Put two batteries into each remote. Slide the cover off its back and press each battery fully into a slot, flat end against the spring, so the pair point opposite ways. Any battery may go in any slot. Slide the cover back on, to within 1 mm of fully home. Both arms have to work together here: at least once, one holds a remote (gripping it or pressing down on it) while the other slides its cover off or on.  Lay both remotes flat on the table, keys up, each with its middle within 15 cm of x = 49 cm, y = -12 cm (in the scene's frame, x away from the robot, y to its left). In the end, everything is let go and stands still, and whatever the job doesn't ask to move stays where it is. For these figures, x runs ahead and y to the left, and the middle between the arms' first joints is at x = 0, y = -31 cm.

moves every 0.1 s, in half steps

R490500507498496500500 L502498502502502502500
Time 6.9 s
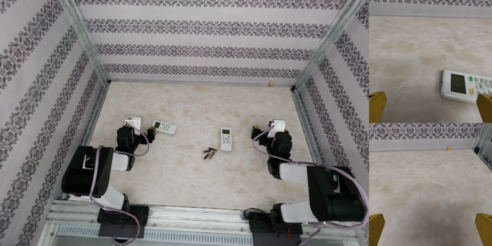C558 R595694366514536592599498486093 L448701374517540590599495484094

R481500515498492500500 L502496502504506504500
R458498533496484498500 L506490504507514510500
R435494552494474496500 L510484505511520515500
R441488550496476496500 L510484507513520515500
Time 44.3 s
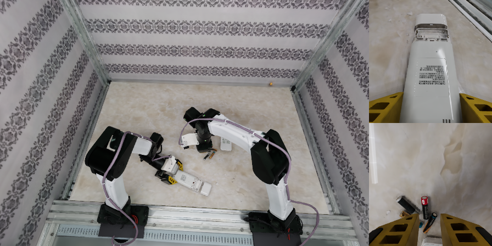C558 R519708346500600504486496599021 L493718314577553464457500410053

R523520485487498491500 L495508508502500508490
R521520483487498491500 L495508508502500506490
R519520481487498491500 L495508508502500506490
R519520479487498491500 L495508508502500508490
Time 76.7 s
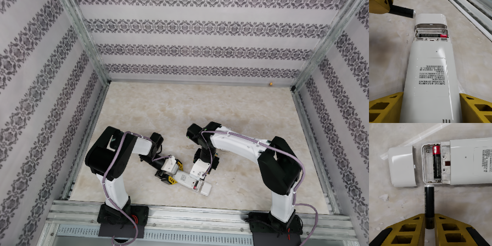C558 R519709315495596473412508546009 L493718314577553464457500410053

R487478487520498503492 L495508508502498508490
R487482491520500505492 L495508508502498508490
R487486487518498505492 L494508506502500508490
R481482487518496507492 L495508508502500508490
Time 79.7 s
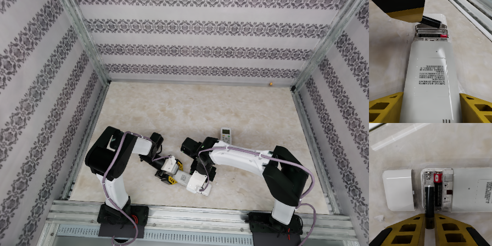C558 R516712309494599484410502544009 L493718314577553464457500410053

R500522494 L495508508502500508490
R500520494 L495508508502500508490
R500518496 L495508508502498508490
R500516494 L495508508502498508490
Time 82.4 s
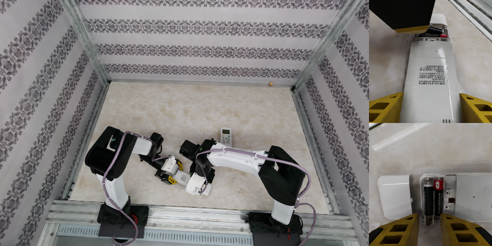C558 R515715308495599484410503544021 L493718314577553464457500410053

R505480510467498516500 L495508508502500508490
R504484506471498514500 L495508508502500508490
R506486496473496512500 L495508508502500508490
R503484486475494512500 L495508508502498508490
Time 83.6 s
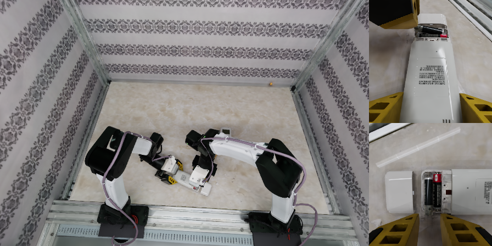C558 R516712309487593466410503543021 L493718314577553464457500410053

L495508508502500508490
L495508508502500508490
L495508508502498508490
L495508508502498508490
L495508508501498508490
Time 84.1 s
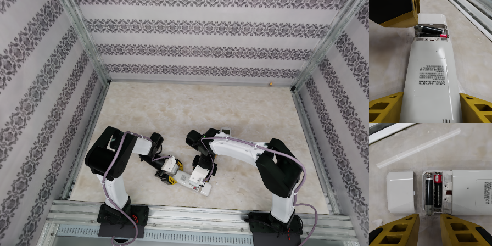C558 R516712309487593466410503543021 L493718314577553464457500410053

R498500500500500500486 L495508508502500508490
R500500502500500500486 L495508508502500506490
R500500500500500500494 L495508508502498508490
L494508506502498508490
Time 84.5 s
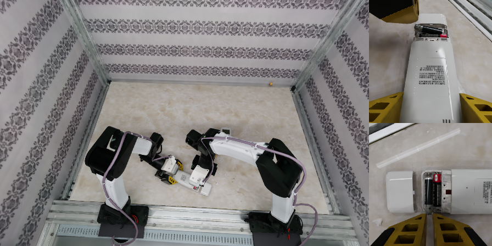C558 R516712309487593466410503543006 L493718314577553464457500410053

L495508508502498508490
L495508508502500508490
R500504500 L495508508502500508490
R500506500 L495508508502498508490
R502510500 L495508508502498508490
R502514498500502498500 L495508508502498508490
R500516496 L495508508502500508490
R500520494 L495508508502500508490
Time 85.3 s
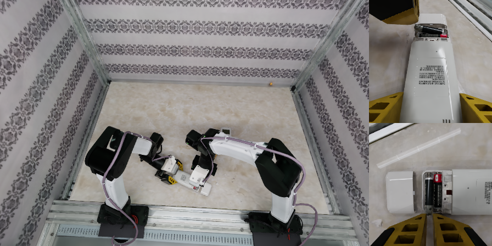C558 R516712309487593466410503543006 L493718314577553464457500410053

R497520490 L495508508502500508490
R497522486 L495508508502498508490
R493522486 L495508508502498508490
R489520487 L495508508502498508490
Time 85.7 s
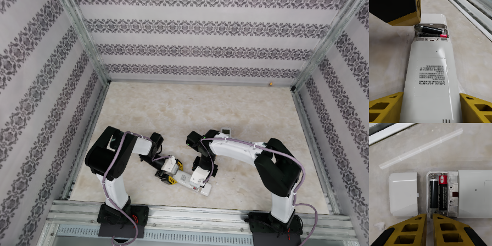C558 R517713308488593465410505543006 L493718314577553464457500410053

R485518485 L495508508502500508490
R485518483 L495508508502500508490
R485518481 L495508508502500508490
R485518481 L495508508502498508490
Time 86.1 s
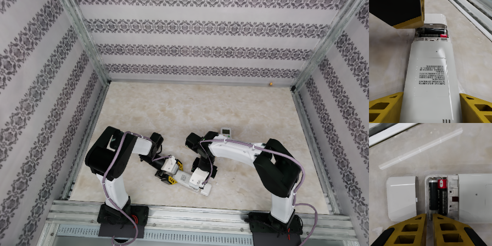C558 R516714307488593465410505544006 L493718314577553464457500410053

R487516483 L495508508501498508490
R489518485 L495508508501498508490
R491518489504500504494 L495508508502500508490
R494518492504500502494 L495508508502500508490
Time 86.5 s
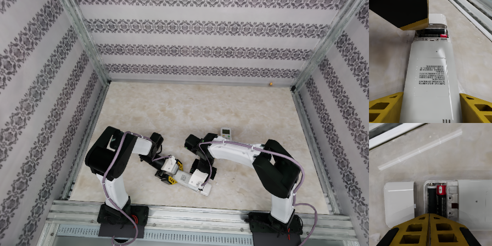C558 R516715306487593465410504543000 L493718314577553464457500410053

R496516492 L495508508501498508490
R496516492 L495508508501498508490
R496516492 L495508508501498508490
R496516492 L495508508502498508490
R496516492 L495508508502500508490
R496516492 L495508508502500508490
R496516492 L495508508502498508490
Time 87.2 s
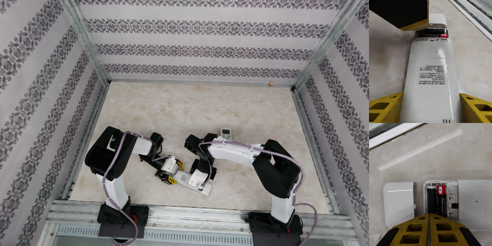C558 R516715306487593465410504544000 L493718314577553464457500410053

R496514492 L495508508501498508490
R496514492 L494508506501498508490
R496514492 L495508508502500508490
R496514492 L495508508502500508490
R496514492 L495508508502498508490
R496514492 L495508508501498508490
R498502496 L494508506501498508490
R498488502 L495508508502500508490
R498484500 L495508508502500508490
R498478500 L495508508502498508490
R498466500504502500514 L495508508501498508490
R500456500506508500507 L494508506501498508490
R502450498510518497514 L495508508502500508490
R502446496512528497508 L495508508502498508490
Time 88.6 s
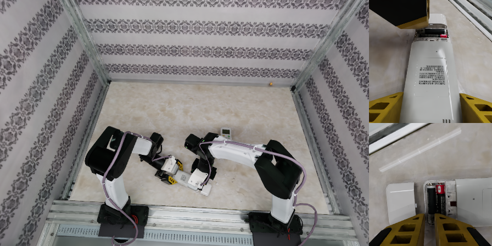C558 R516714306487593465412505547009 L493718314577553464457500410053

R506452494516540495524 L495508508502498508490
R513466489516548493518 L494508506501498508490
R514478493516556493526 L495508508502500508490
R504480502520558497518 L495508508502500508490
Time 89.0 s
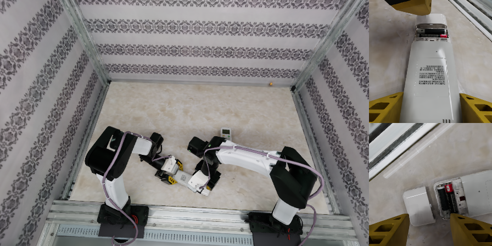C558 R518709302486595472425508566045 L493718314577553464457500410053

R497480510522560503524 L495508508502498508490
R493480512522562507515 L495508508501498508490
R491482515521562509514 L494508506501498508490
R489484517521564511507 L495508508502498508490
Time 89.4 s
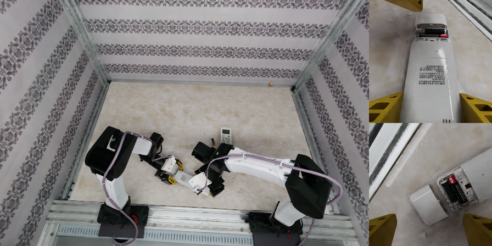C558 R520709301483596480443507582067 L493718314577553464457500410053

R489486517521564513500 L495508508502500508490
R489488517519564517500 L495508508502500508490
R487486519519564519500 L495508508502498508490
R483486521519562523500 L495508508501498508490
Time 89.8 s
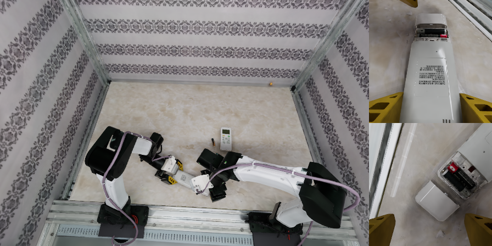C558 R523710298478597490472504596071 L493718314577553464457500410053

R481484523518562525500 L495508508501498508490
R481484523518562527500 L495508508502500508490
R482484525516564529500 L495508508502498508490
R480482525516562531500 L495508508501498508490
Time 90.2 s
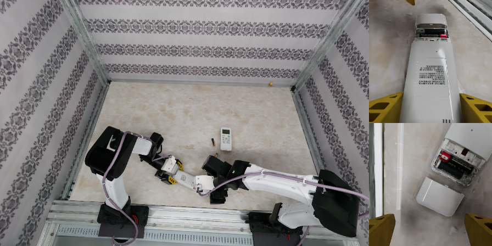C558 R525712297472596499500501600071 L493718314577553464457500410053

R480482525514562533500 L495508508501498508490
R478480527514562535500 L495508508502500508490
R476480528512558535500 L495508508502498508490
R476478528512554535500 L495508508502498508490
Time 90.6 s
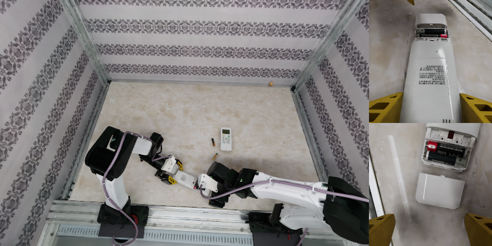C558 R526714296467594506526503597071 L493718314577553464457500410053

R472476530514544533500 L495508508501498508490
R472472530516534529500 L495508508502500508490
R468468530516522525500 L495508508502500508490
R470468530517516523500 L494508506501498508490
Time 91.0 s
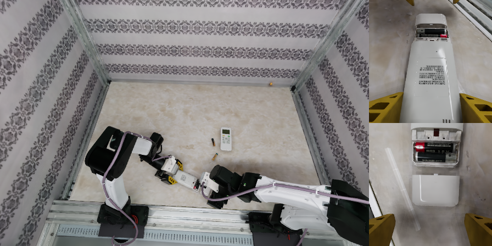C558 R526714297463592511539505592071 L493718314577553464457500410053

R472470528517510519500 L495508508501498508490
R474470526517508519500 L495508508501498508490
R474470526517506517500 L494508506502498508490
R475474522515504515500 L495508508502500508490
